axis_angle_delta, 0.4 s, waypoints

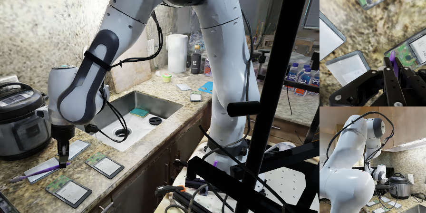R 475 313 55, 8 20 -98, -81 58 5, 9. Camera -89 639 577, 42 -78 -47, -88 -48 0

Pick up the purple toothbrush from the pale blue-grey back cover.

position: -6.7 1.9 1.0; rotation: 0.49 0.46 -0.74 31.7; gripper: 0.0
